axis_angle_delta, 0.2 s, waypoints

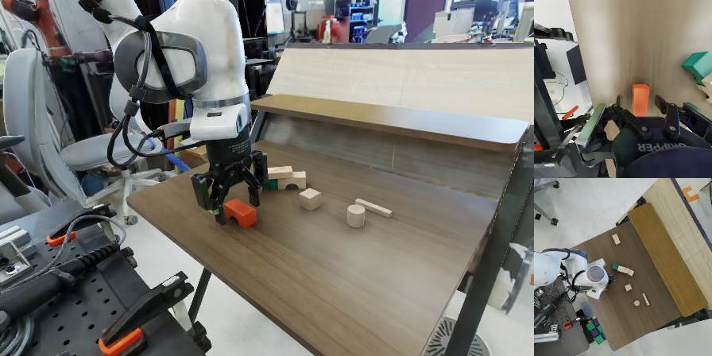R 532 5 19, 0 0 -100, 100 1 0, 76. Camera 282 -396 323, 56 69 -45, 75 -66 -8

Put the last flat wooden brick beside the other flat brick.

position: 2.2 0.5 4.5; rotation: 0.00 0.00 1.00 12.1; gripper: 8.9
